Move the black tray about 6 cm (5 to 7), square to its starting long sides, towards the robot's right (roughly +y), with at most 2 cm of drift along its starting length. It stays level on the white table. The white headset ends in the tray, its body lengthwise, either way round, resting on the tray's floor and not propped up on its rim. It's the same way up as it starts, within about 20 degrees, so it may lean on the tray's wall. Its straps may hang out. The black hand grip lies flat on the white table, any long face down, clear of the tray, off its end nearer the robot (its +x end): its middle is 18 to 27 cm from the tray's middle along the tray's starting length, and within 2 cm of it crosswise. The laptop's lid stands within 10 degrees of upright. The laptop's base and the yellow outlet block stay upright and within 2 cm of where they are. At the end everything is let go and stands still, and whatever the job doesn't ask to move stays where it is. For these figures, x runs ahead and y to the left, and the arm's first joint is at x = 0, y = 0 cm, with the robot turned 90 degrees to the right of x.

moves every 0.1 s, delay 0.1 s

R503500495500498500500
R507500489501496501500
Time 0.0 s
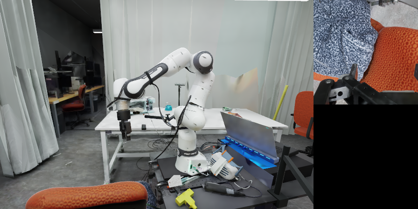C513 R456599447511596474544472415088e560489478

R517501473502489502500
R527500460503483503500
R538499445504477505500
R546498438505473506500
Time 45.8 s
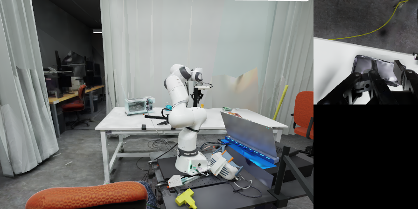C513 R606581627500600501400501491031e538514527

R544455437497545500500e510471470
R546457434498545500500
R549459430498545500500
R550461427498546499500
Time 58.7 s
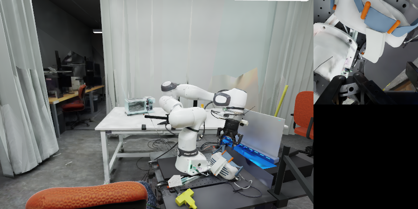C513 R602615456479597487566505425067e527547544

R509529513503505497500
R507523511504504497500
R505518510504503498500
R504513509505503498500
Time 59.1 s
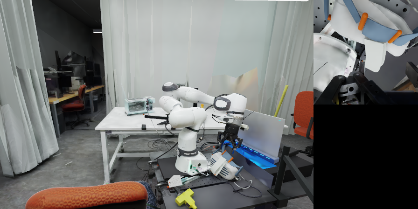C513 R604622458479597486564503423067e527549545

R503510509505503498500e502491498
R503508509505503497500e501492498
R503507508505503497500
R502506507505503498500
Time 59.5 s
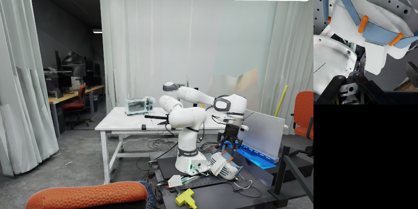C513 R604623458479597487564503423067e527549545

R502506507504503498500
R501505505504502498500
R500504503503502499500
R499503501
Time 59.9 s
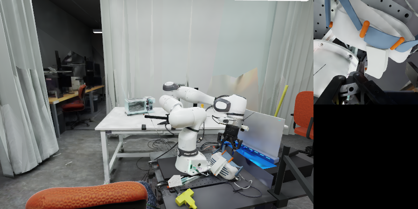C513 R605624460480598490562505422067e528548544

hold
hold
hold
hold
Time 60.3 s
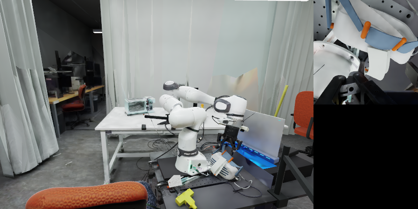C513 R605625460480598491561505421067e528546544

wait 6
Re497487495
Re494474489
Re491461483
R496500503e489451477
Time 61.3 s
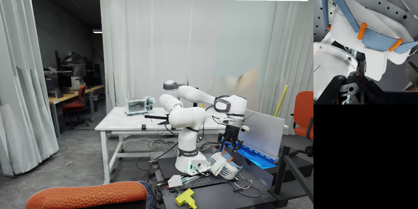C513 R606625459482598490561503421067e528544543

R495501504e488446472
R496502504e489446469
R497502503
R499502501
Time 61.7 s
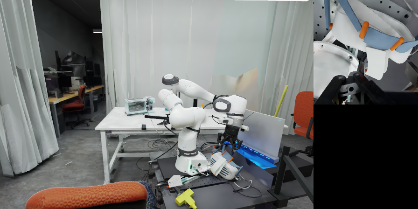C513 R605625460481598491562505421067e525531536

hold
R502497496
R502496495
R502496495
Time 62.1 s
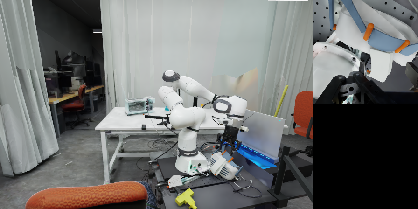C513 R604626461480598493561507421067e525525533

R502496496
R502496497
R502496498
R501497498
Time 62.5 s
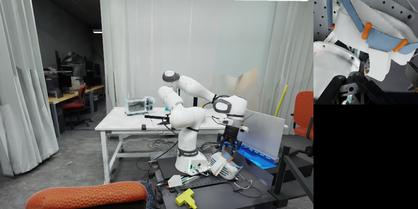C513 R605625460480598492562506421067e524526533

R500498499
hold
R499500502
R498500502
